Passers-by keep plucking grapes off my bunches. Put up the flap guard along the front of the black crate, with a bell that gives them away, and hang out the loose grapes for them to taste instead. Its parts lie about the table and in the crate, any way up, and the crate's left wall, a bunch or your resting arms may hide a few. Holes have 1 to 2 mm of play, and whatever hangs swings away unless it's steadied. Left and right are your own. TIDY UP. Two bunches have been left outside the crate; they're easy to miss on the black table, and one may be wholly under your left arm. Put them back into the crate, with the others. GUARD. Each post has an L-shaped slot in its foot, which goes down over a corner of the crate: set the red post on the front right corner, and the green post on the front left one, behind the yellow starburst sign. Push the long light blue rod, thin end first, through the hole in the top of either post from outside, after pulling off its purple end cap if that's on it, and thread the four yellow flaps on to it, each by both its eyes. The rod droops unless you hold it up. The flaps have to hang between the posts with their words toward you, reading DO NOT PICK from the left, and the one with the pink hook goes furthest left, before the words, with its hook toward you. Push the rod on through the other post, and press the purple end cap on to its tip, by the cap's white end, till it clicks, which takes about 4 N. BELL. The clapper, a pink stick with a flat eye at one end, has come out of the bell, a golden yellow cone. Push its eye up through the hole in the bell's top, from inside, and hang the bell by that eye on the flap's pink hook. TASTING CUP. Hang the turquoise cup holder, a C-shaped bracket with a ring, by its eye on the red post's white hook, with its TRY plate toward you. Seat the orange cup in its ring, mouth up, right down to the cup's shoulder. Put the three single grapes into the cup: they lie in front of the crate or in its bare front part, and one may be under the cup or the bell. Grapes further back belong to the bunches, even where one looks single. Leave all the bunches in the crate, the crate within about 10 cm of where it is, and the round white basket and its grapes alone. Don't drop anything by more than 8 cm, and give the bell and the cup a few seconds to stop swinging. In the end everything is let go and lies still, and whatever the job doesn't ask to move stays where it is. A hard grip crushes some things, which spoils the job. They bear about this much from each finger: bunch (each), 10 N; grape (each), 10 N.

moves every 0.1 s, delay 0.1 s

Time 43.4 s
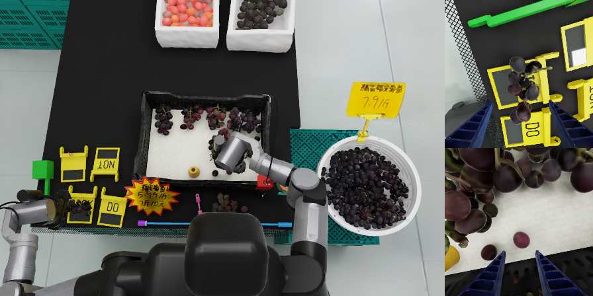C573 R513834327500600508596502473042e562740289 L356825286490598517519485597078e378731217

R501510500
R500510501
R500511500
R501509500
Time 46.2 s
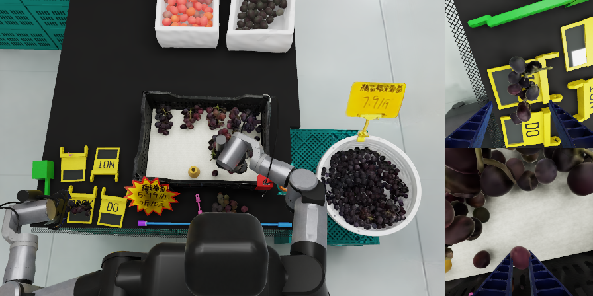C573 R515833328501600509596502474021e564739289 L356825286490598517519485597078e378731217

R535449526517488496500
R534450527518487497500
R536452529520487498500e546479487
R534452530521487499500e545481481
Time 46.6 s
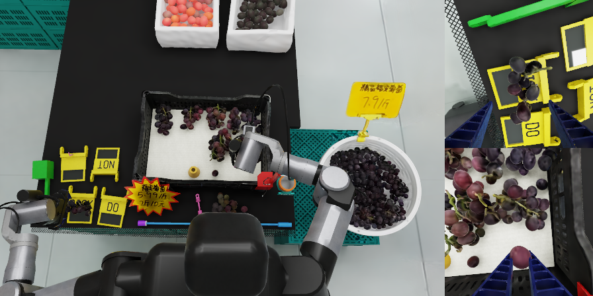C573 R530813339503594533600501490021e582728287 L356825286490598517519485597078e378731217

R535453529522489501500
R536453530524491502500
R545460519525496504500
R552467509525499506500
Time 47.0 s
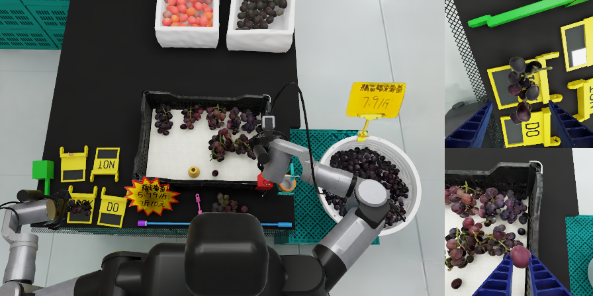C573 R546794352495577563600503504021e602720275 L356825286490598517519485597078e378731217

R559481492520503505500
R561490481516506504500e533490441
R559499473512506502500e524489446
R559504470510506501500
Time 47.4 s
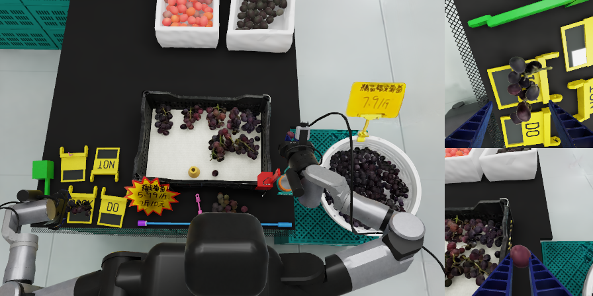C573 R571786349495555583600508501021e617714253 L356825286490598517519485597078e378731217

R553510463509506499500
R548515455508506497500
R525520446508503497500
R505523441509501496500
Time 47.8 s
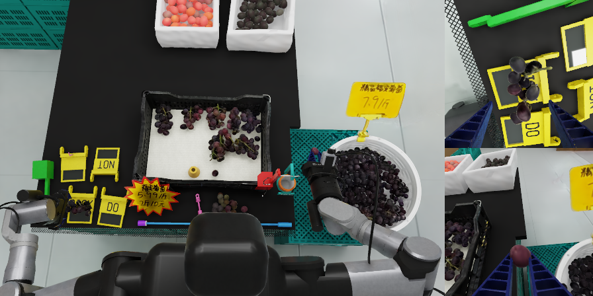C573 R592790331503540592600505494021e622712235 L356825286490598517519485597078e378731217

R481525440507500497500
R469524444505499498500
R462519451505498499500e490545465
R462518455504498498500e486544463
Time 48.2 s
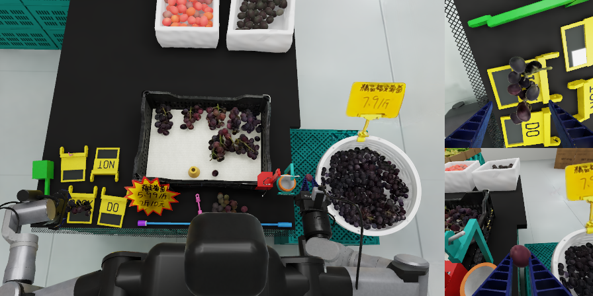C573 R582798311503531595600502497021e621724226 L356825286490598517519485597078e378731217

R467515467504499498500
R468515475504499499500
R481514503
R494513528
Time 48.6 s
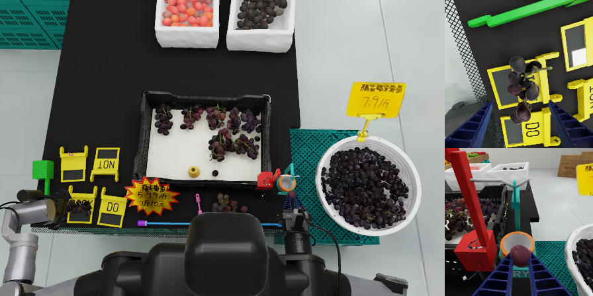C573 R568806299501527596600500499021e614740216 L356825286490598517519485597078e378731217

R500504536
R500502528
R501501514
R501498507
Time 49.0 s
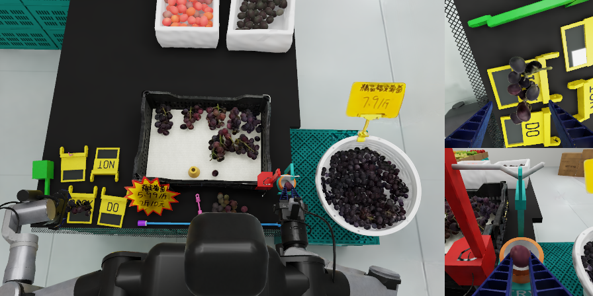C573 R568808309501526596600500499021e612744219 L356825286490598517519485597078e378731217

R500498503
R500498503
R500498503
R500498503
R500498502
hold
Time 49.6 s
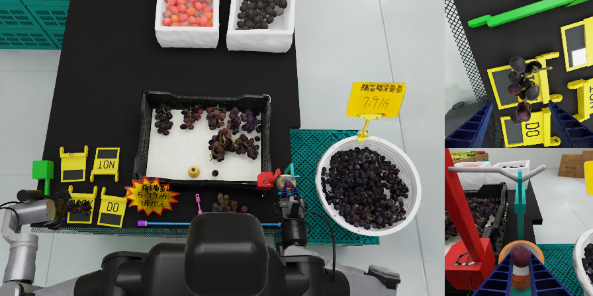C573 R568808310501526597600500499021e612744220 L356825286490598517519485597078e378731217

hold
hold
R500499500500500500514
R500500500500500500511
R501500500500500500506
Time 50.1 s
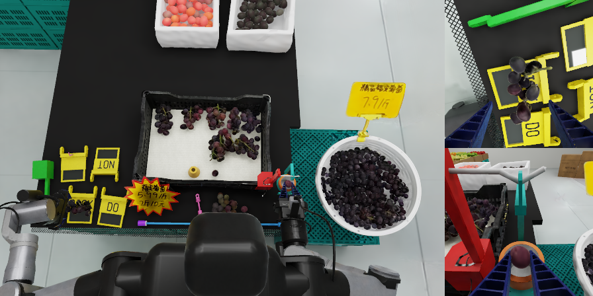C573 R568808310501526597600500499029e612744220 L356825286490598517519485597078e378731217

hold
hold
hold
R500495482
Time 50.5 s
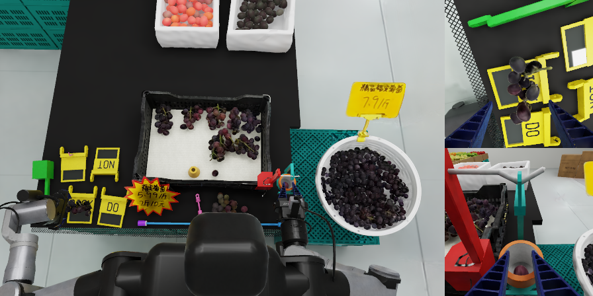C573 R568808310501525597600500499032e613744219 L356825286490598517519485597078e378731217

R500490464
R486495457497494500500
R474497462495489500500
R455500481493482500500
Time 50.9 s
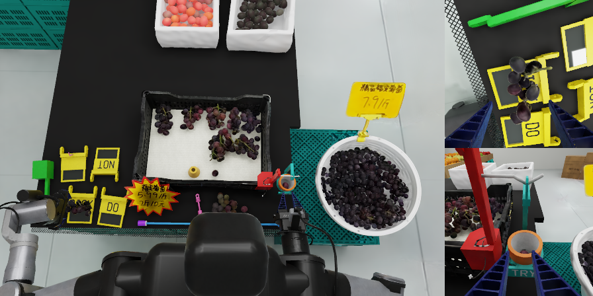C573 R564804298496526596600499505032e614740216 L356825286490598517519485597078e378731217

R440502498492476500500
R439498520493479503500
R444497532493484504500
R447495544495488505500
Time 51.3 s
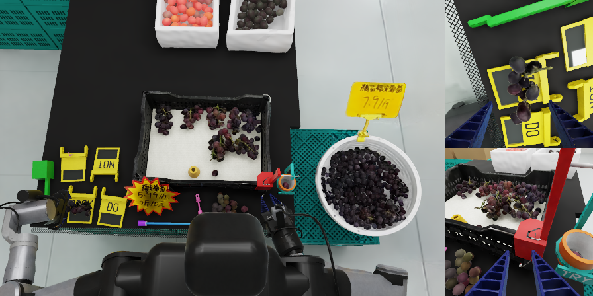C573 R542806299469538587595503533032e615738223 L356825286490598517519485597078e378731217

R451496548495491506500
R455502551493495505506
R458506552491498504506
R459512547486504501507e464520558
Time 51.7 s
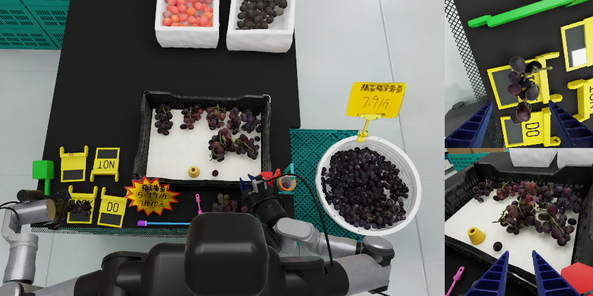C573 R523807318457545579590514541035e609746243 L356825286490598517519485597078e378731217

R461518544482509498500e454518561
R466512529480511495505
R476508517479512491500
R479506504477511490500
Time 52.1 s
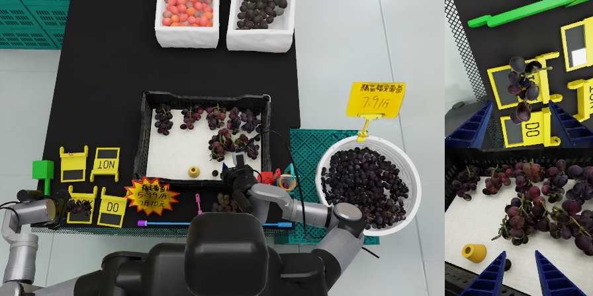C573 R510815332470568567595519523042e592751266 L356825286490598517519485597078e378731217

R482504500477510490500
R484510494475507492500
R485518490474506494500e455498518
R490528487474504496500e460503509
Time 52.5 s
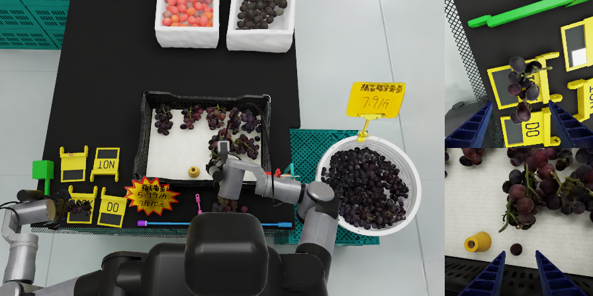C573 R502819329487591540599512506043e572749281 L356825286490598517519485597078e378731217

R491534483474502498500
R497522491486502499500
R499506499497501500500
hold
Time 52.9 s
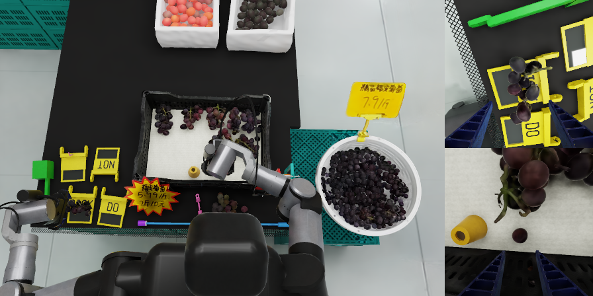C573 R499829324490598515600510500043e560750284 L356825286490598517519485597078e378731217

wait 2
R499511501
R498520502
R500523500
R500514499
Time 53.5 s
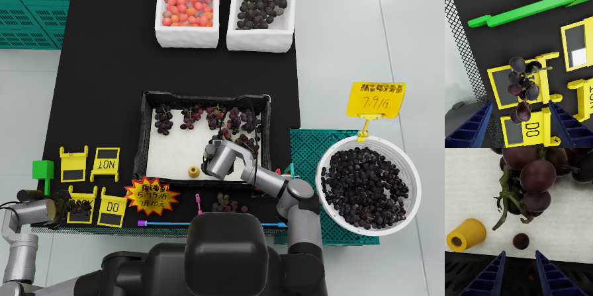C573 R498833325489598515599511501043e558751283 L356825286490598517519485597078e378731217

R500511500
R499511501
R500511500
R500510500
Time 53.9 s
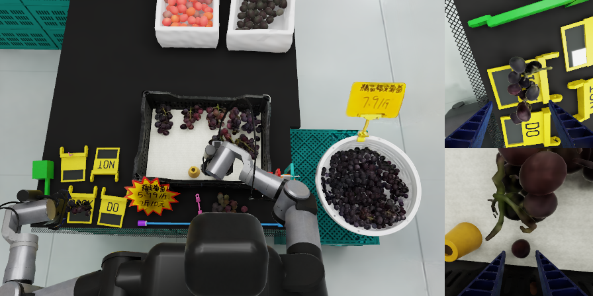C573 R498838326489598515599511501043e556752282 L356825286490598517519485597078e378731217

R500508500
R500507499
R500504499500500499495e498496503
R500503499500500499495e498495504
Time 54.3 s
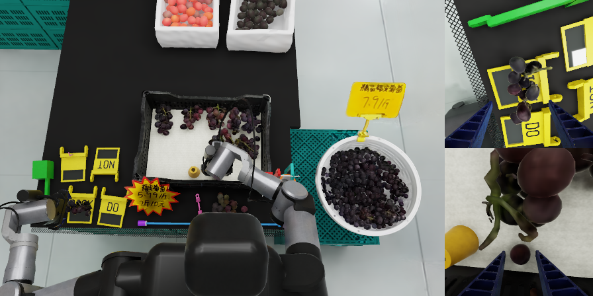C573 R498841325490598514599511500041e555752282 L356825286490598517519485597078e378731217

R501501502500500499495
R501502501500500500495
R500502500500500500495
R500502499500500500495
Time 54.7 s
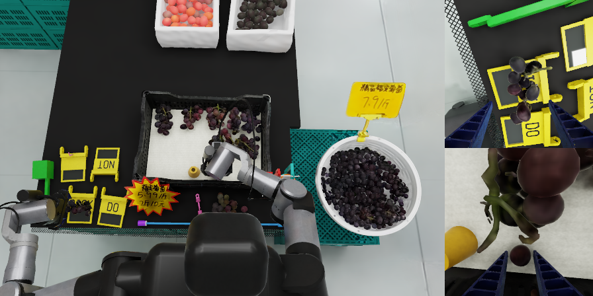C573 R498841326490598515599510500035e554751283 L356825286490598517519485597078e378731217

R500503499500500499495
R500503499500499499495
R500502500500499500495
R500501501500500500495
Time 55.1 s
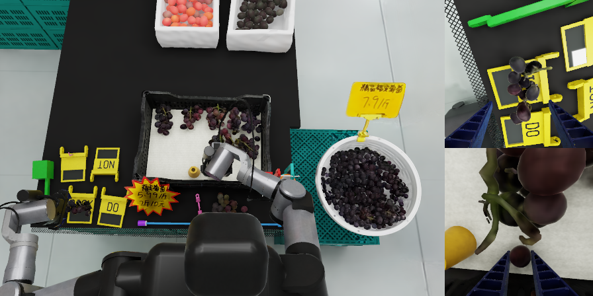C573 R498842326490598514600510501029e554751283 L356825286490598517519485597078e378731217

R500502500500500500495e500495504
R500502500500500500495e500495504
R502501501500500499495
R502501501500500499495
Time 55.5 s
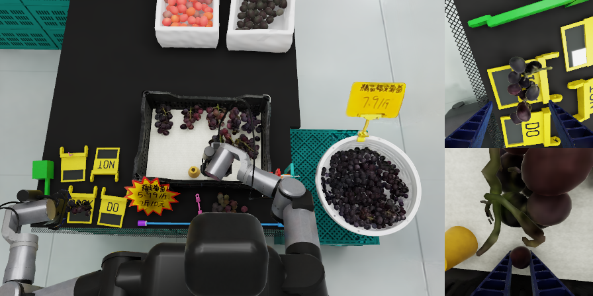C573 R497842326490598514599510501023e554750283 L356825286490598517519485597078e378731217

R501501500500500499495
R501500500500500500495
R501500500500500500495
R501500499500500500508
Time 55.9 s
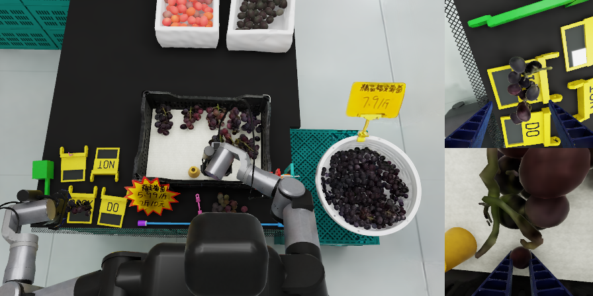C573 R498842326490598514600510500022e554750284 L356825286490598517519485597078e378731217

R499501499
hold
hold
hold
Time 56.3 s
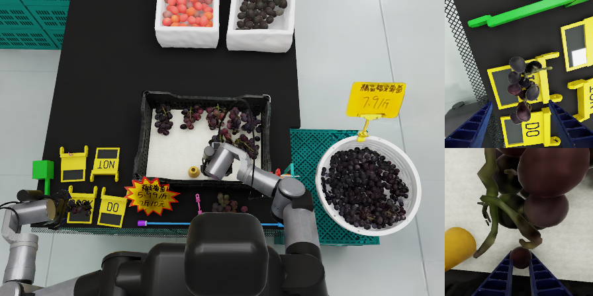C573 R498843326490598514600510500022e554750284 L356825286490598517519485597078e378731217

hold
R502479501
R504459502501500499500
R520452519508500497500
R536457530513500495500
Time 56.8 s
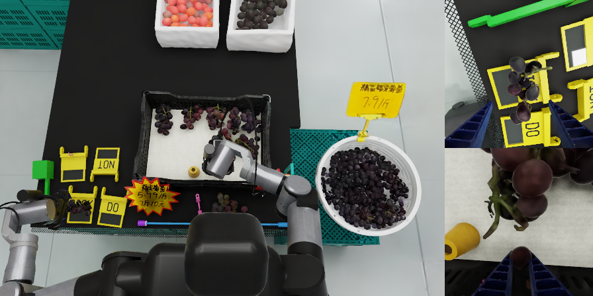C573 R501833327492598516600508500022e559747285 L356825286490598517519485597078e378731217

R549461535515500494500
R547461534516499494500
R549462533517500495500
R549462531517500496500e540488490
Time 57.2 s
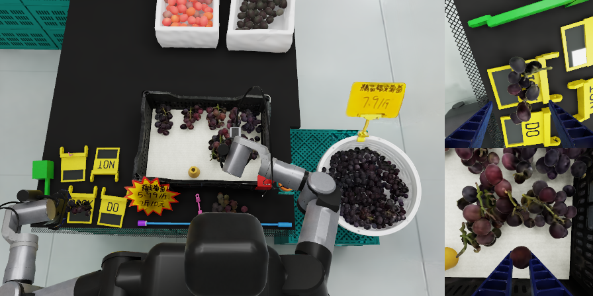C573 R521817341501593537600499500022e575739286 L356825286490598517519485597078e378731217

R550463529517499497500e542490484
R551463526517499498500
R553463524519499499500
R555464522520499501500
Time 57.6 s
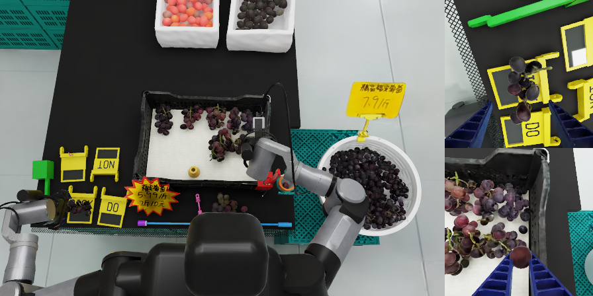C573 R542802353505580560600494500022e593733278 L356825286490598517519485597078e378731217

R559472514521499505500
R563478508523500509500
R565500494519503510500e538500436
R566517487515506511500e524512438
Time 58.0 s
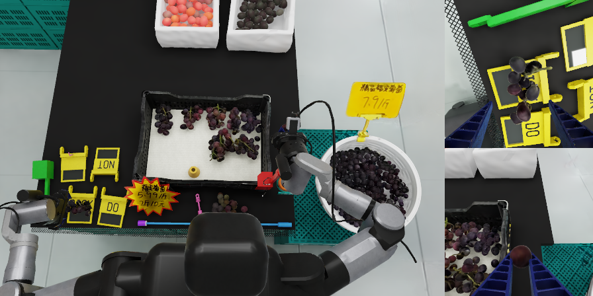C573 R567791360499556583600503499022e611728259 L356825286490598517519485597078e378731217

R569522482512508507500
R572518481512509502500
R559501469514506496500
R550489455516503491500
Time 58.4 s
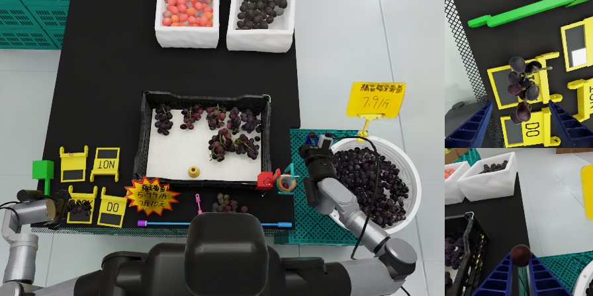C573 R596796351505535594599510491022e616735231 L356825286490598517519485597078e378731217

R515483445513495492500e486516418
R491485436509489494500e472517410
R475489448505486500500
R484501464500490500500
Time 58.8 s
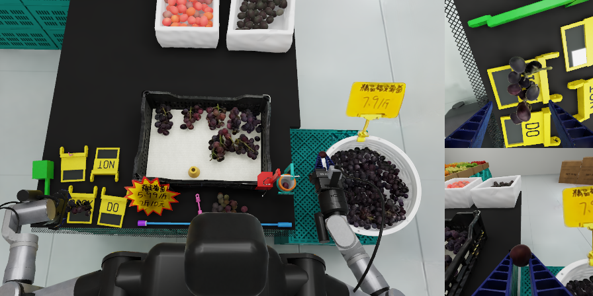C573 R595791331495521598600503505022e609742205 L356825286490598517519485597078e378731217

R486507467498491501500e434541458
R487502474500492501500
R479508468500488505500
R468520459497482506500
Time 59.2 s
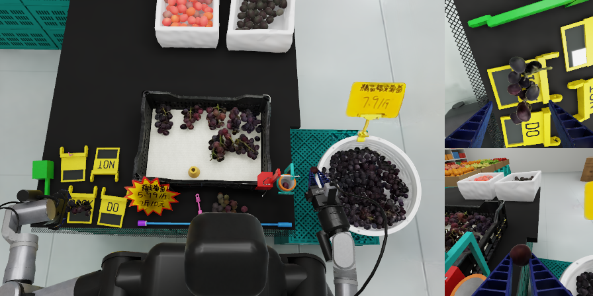C573 R586793318478523595598505521022e588755189 L356825286490598517519485597078e378731217

R470527461494483507500e496497493
R474527469494484506500e508495501
R475522497496490504500
R477517523498497502500
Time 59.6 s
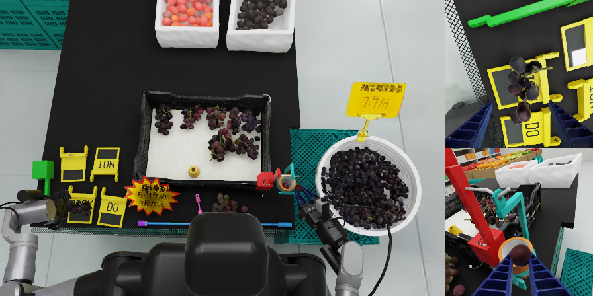C573 R574804304455526585589515542022e585755187 L356825286490598517519485597078e378731217

R480508529
R486505522
R494502512
R497500505
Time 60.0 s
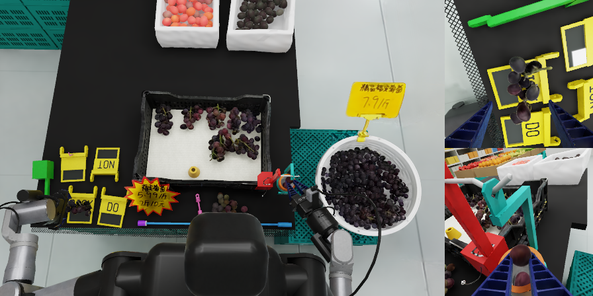C573 R567808313453526584588517544022e587759194 L356825286490598517519485597078e378731217

hold
hold
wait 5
R500500500500500500514
R500500500500500500511
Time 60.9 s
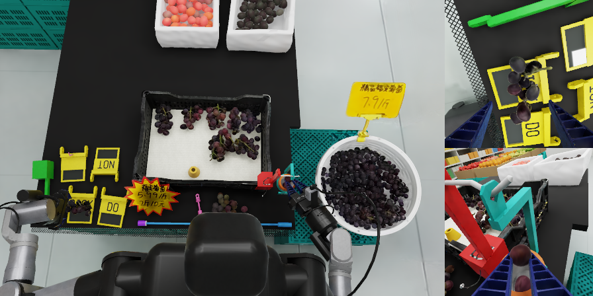C573 R567808314453526584588517544024e587760195 L356825286490598517519485597078e378731217

R500500500500500500506
hold
hold
hold
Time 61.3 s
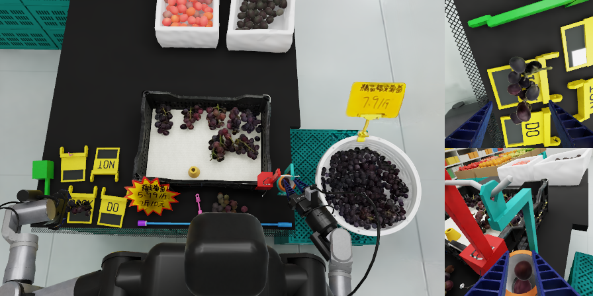C573 R567808314453526584588517544032e587760194 L356825286490598517519485597078e378731217

R509495484
R518490468
R522488471501506499500
R520487481502512500500
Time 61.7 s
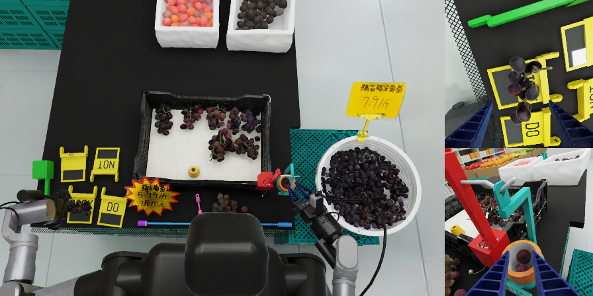C573 R571805307454526585589517543032e585757189 L356825286490598517519485597078e378731217

R515493490499520500500
R514500495495527498500e483481472
R495512479489519502509e509465476
R481523461483509506510
